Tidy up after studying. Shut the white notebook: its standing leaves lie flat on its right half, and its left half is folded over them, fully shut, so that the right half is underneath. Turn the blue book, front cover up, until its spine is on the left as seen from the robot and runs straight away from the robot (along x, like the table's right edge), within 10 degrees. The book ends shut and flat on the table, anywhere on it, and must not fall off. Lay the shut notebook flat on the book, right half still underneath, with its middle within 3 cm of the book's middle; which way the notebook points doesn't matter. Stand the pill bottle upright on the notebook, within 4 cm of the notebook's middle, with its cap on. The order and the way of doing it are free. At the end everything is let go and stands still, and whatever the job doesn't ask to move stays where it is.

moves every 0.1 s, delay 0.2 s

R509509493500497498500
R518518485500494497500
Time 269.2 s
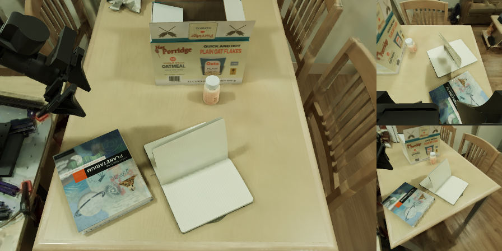C555 R438655369573568502501502400075

R526528480501491496500
R520530486500491499500
R521533490500488499500
R524531490500487497500
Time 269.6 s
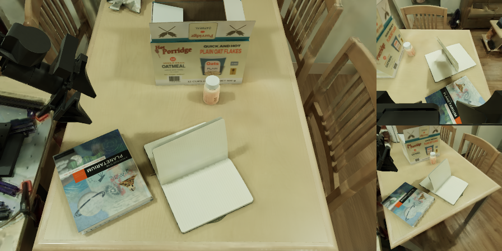C555 R443657364576565504503503400075

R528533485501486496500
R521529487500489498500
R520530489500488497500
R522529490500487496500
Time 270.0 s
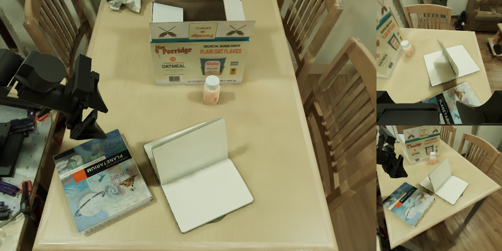C555 R450665358577563511511503401075

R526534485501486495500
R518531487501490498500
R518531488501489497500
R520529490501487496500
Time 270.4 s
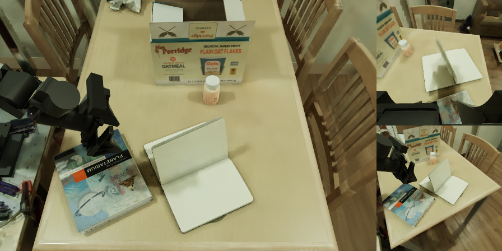C555 R458672353578559518520503402075

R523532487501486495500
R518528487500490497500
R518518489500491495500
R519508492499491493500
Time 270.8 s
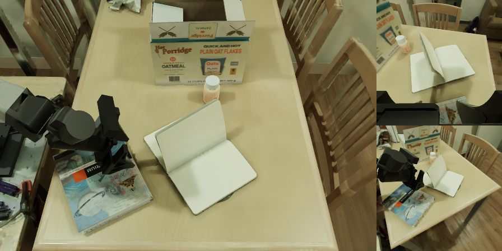C555 R463680349578558525528504404075

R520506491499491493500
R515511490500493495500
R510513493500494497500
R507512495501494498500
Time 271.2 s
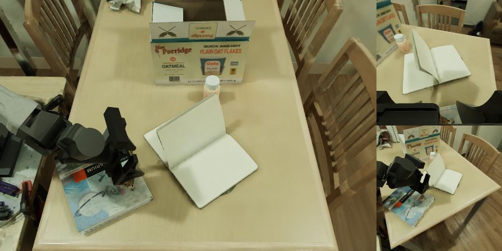C555 R468685345578554531535502406075

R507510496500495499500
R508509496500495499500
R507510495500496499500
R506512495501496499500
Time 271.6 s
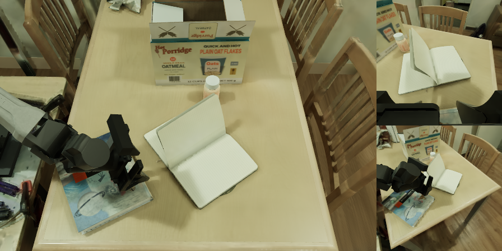C555 R471687343578553534539502408075

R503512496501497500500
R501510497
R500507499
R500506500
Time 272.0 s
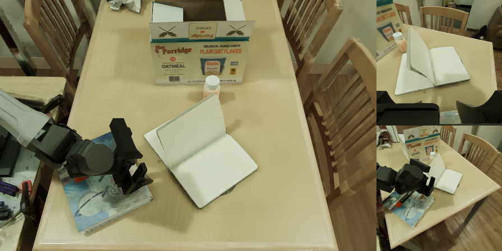C555 R472689342578552535541501409075

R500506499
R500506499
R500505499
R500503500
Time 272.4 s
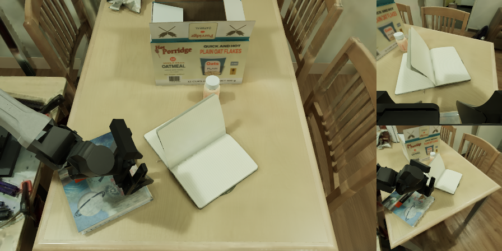C555 R473689342578551536542501409075

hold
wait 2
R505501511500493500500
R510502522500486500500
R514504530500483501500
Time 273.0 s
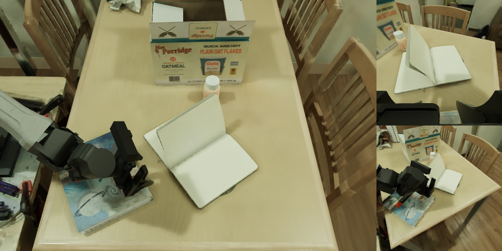C555 R473690342577551537543501410075

R514507537501483502500
R513511538502487504500
R512512533502492505500
R511511524502497505500
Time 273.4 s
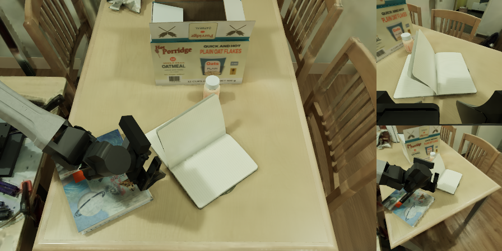C555 R480689347573549547555498416075

R505508515501499504500
R505507511501501504500
R505506509501502504500
R507506510501502504500
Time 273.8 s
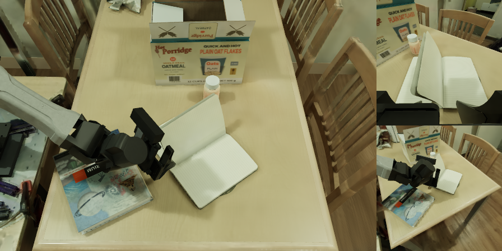C555 R484691354570549552560499420075

R506507510500502504500
R506507509500502504500
R506507508500503503500
R506507507500503503500
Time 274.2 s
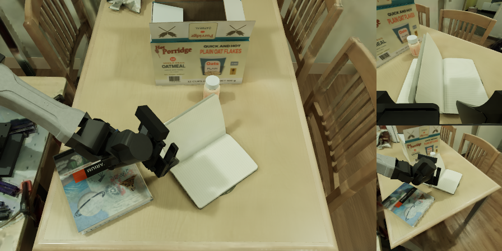C555 R487691356569549553561500420075

R505507506500503503500
R504505505500502503500
R502504503500502503500
R500503502500502502500
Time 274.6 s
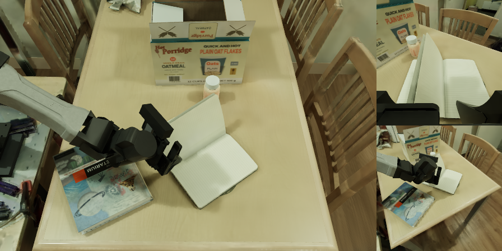C555 R489692358569550552560501420075

R499505502500502503500
R498506502500502503500
R498505502500502503500
R498505502
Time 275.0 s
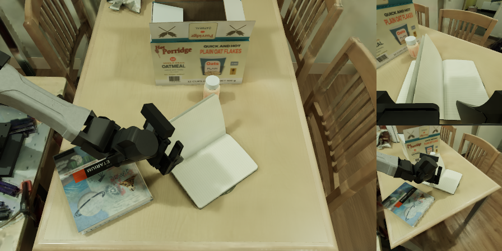C555 R489692358569550552560500420075

R498504502
R498504501
R498503500
R497503500
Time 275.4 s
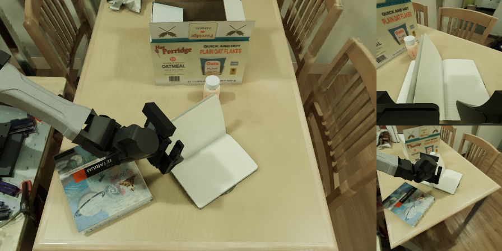C555 R490692359570551551559501419075

R498503500
R498502500
R498502500
R498502500
hold
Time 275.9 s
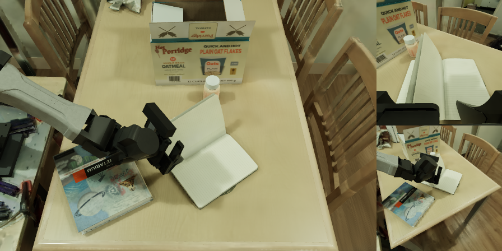C555 R490693359569551551558501419075

hold
hold
R500501499500500500460
R501501497500500500460
R502501496500500500460
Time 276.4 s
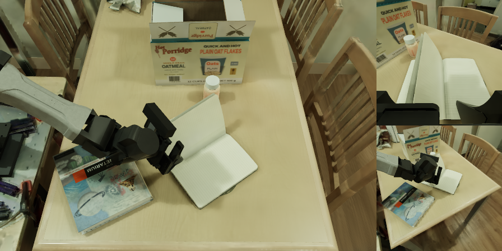C555 R489693359569551551558502419067

R504500496500500500462
R505498496500499499484
R504499498
R505499497
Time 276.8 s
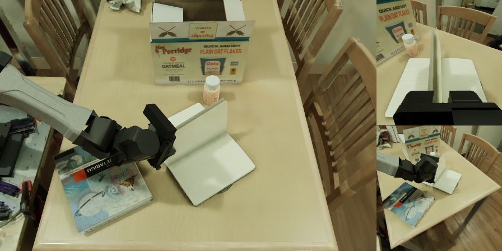C555 R490693358569552550558501419002

R506499496
R505499496
R505499496
R504489499495501504499
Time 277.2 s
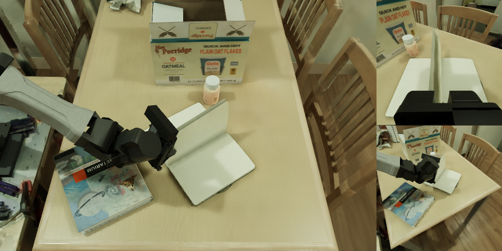C555 R490693358569552551559503419002

R503480501491503510499
R499472502488506514499
R494466504486508515499
R486466504487510515499
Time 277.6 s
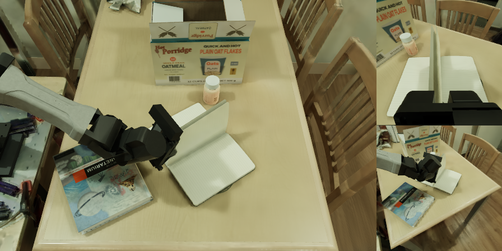C555 R491692357565558549557505418002

R478470502488513516499
R480478498491511511499
R486481495494508506499
R494478494497505500499
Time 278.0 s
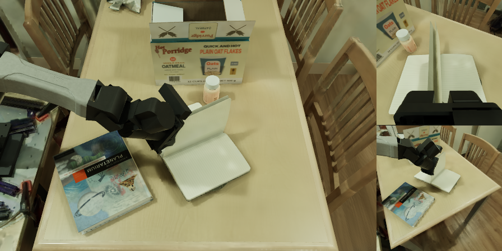C555 R488687360557573537551503414002

R501473496498503496499
R503472497498503495499
R505471497498502494499
R505472497499502493499
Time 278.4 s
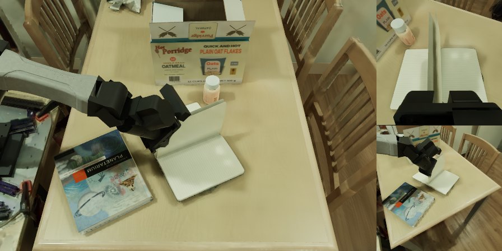C555 R484689360552579533547505412002

R506474498499501493499
R507479499499500494499
R508486501500499494499
R507492501501499495499
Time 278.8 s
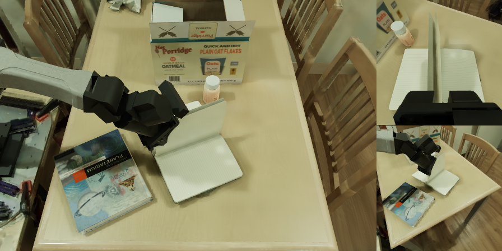C555 R484684359554579530545503411002

R505496502501499497499
R505499502501499497499
R505500502
R504500502
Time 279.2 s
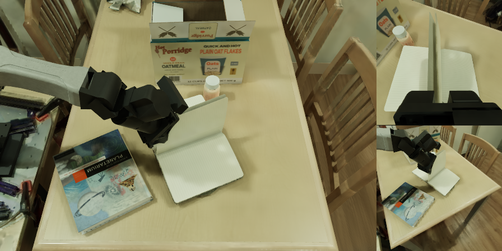C555 R484682359556578529545502411002

R502501502
R500502503
R498503502
R497503502
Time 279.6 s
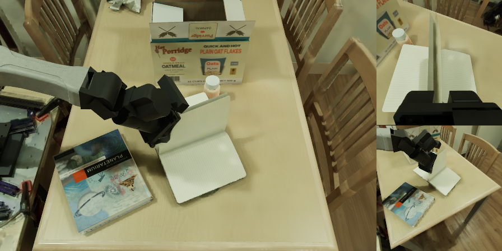C555 R486681359558576529545500411002

R497503501
R497502501
R498501500
hold
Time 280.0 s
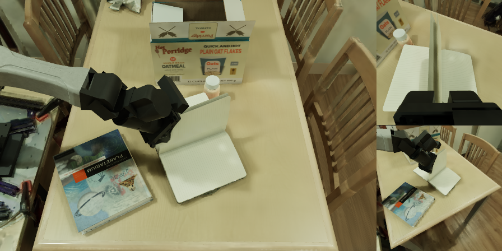C555 R486682359558576530546501411002

hold
R487500501500504501499
R476500501500509501499
R463500501500514501499
R461498498499518500499
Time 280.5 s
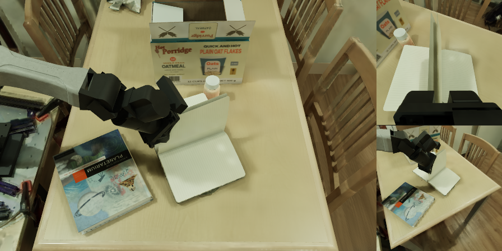C555 R484682360557576530545502411002

R471497496498517498499
R473499495497518498499
R473502494497518498499
R472506494497517500499
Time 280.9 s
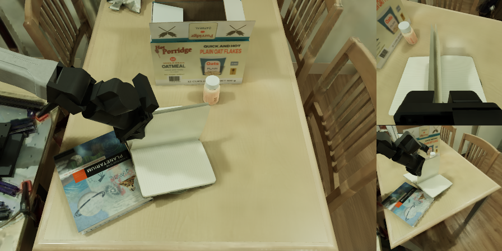C555 R469681362560576525534504406002

R469507494498517497499
R467508494499517493499
R470509493499515492499
R471507494499515490499
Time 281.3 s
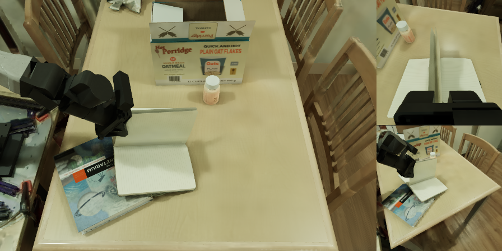C555 R457680363565574516522503402002

R472508494499515487499
R474510494499514488499
R473510493499514489499
R476509493499513490499
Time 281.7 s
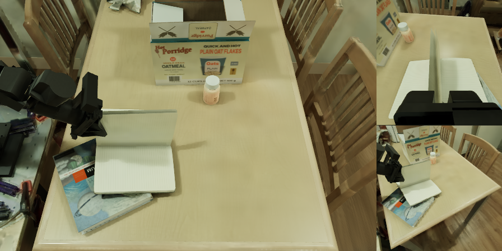C555 R443682364574566511512502401002

R476510493498513492499
R484509493498511496499
R487510493498510498499
R488512492498510500499
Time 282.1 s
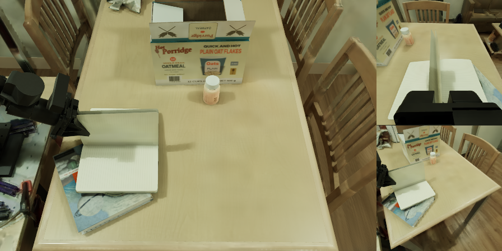C555 R433683365583556505505502400002

R486514492498510500499
R487514492498510501499
R489514491498509502499
R490514491498509503499
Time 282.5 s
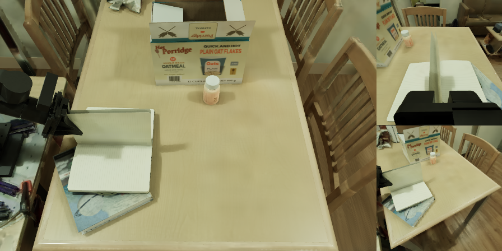C555 R429683366586551502501502400002

R491514491498508503499
R490515491498508503499
R489515491498508504499
R491515491498507504499
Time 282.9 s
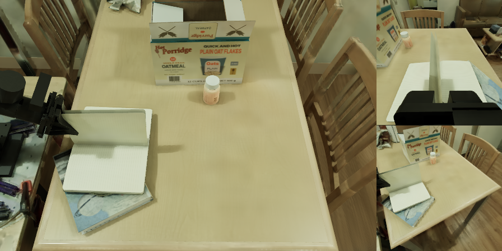C555 R426684366587549500499502400002

R494514491498507505499
R496514491498506506499
R497514491498506506499
R497514491498506506499
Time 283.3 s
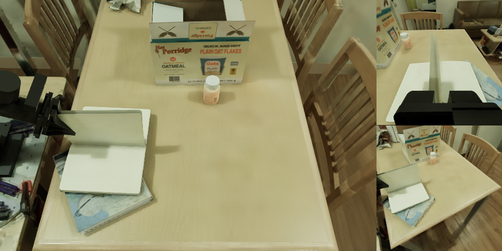C555 R424684366588547499497502400002

R497514491498506506499
R497513491498506506499
R497512492498505505499
R496510493498504505499
R495508494498503504499
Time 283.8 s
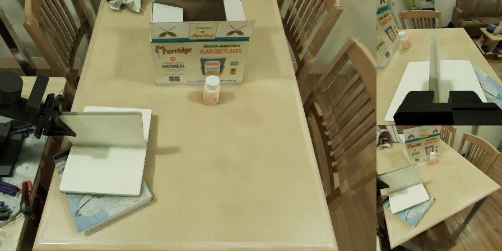C555 R425685366587549497495502400002

R495507496499502504499
R496506497499501503499
R496506499499500503499
R496506499499500503499
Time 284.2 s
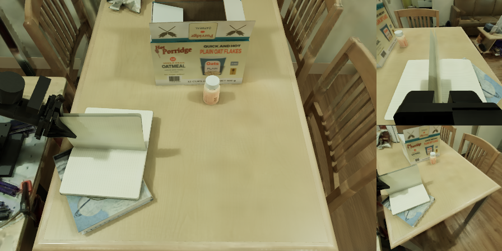C555 R425686365587549494493501400002

R496506499499500503499
R496506499500500503499
R496505499
R496505500
R496505500
R496505500
R496505500
R496505500
R497505500
R497505500
R497504500
R497503500
R498502500
R499502501
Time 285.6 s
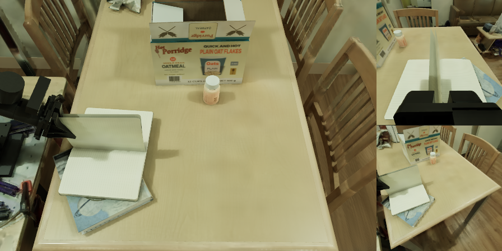C555 R424686365587549494492501400002

R499502501
R499502501
R499502501
R499502501
R499502501
R499502501
hold
R499502501
hold
R484500502500500504540
R469499503500500508540
R470497504501500507540
R481479509500500500519
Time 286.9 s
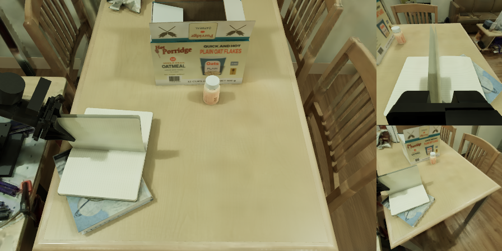C555 R420689364582557492491500400021

R489471515499499497500
R503465526494499494500
R515462531490501491500
R526463537486503490500
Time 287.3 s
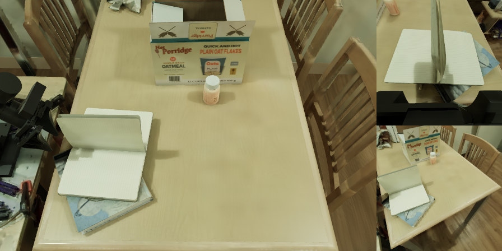C555 R405694366570571490494493400050

R531465538485507489500
R539467541486510486500
R545470546489510483500
R542473540498509481500
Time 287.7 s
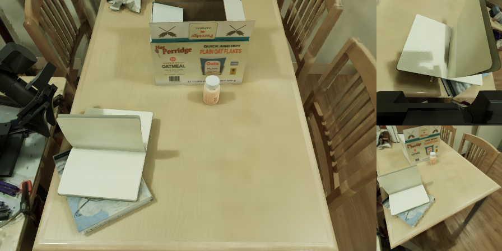C555 R404691375561575476506466406050

R543477544501508481500
R544482549501506483500
R543486551502504485500
R543490556502502486500
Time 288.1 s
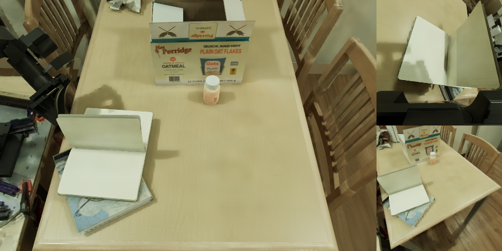C555 R410689381559567456502444417050

R542491556501502486500
R539492553503502486500
R539499554501502487500
R538502552499502489500
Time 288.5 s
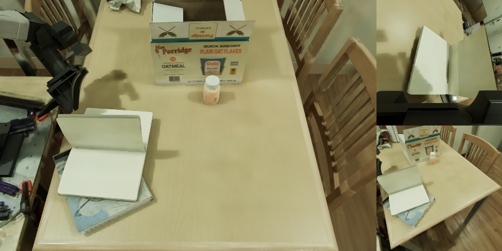C555 R418688390558559444503430428050

R533502547502502489500
R530511539504502489500
R525515529505502489500
R526518528507502489500
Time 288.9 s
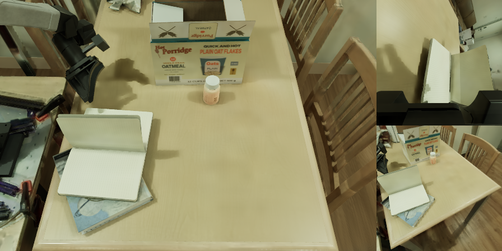C555 R426690399557551435504420441050

R525522528509502489500
R523520526512502488500
R523518525513502487500
R523517524514502486500
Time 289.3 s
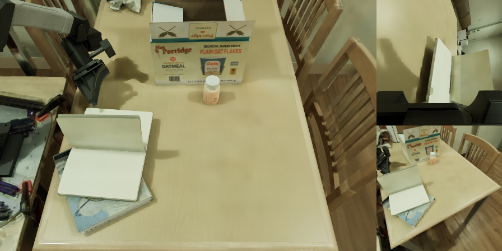C555 R428694400555545429507413450050

R522516525515502486500
R522516525515502486500
R522517525515502486500
R522517525515502486500
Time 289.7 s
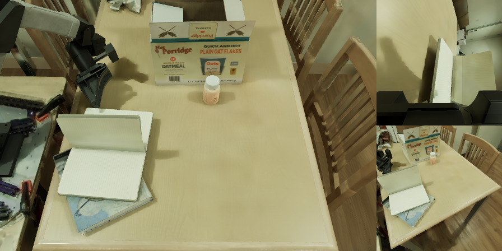C555 R429697399554542427507412454050

R521516525516502486500
R520513525517501486500
R519511525517501486500
R519510526517501486500
